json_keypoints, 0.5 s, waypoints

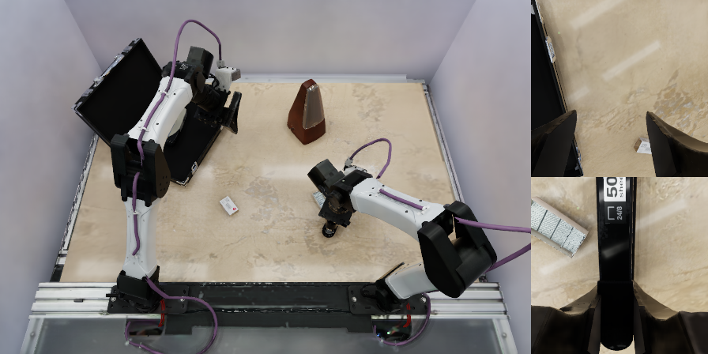R 213 -183 37, 30 -18 -94, -44 -90 3, 25. L 465 128 126, 24 -42 -87, -48 -84 27, 72. Camera -157 6 955, 48 0 -88, 0 -100 0
{"right": {"points": [176.9, -161.3, 149.6, 223.1, -162.7, 36.6, 203.2, -202.7, 37.8]}, "left": {"points": [436.5, 178.3, 230.9, 443.5, 89.6, 138.3, 487.4, 166.1, 113.6]}}

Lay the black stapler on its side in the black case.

{"right": {"points": [180.7, -157.6, 216.2, 225.6, -166.6, 104.8, 216.7, -184.5, 104.5]}, "left": {"points": [426.8, 173.6, 245.6, 432.3, 80.8, 157.0, 475.9, 156.1, 128.2]}}
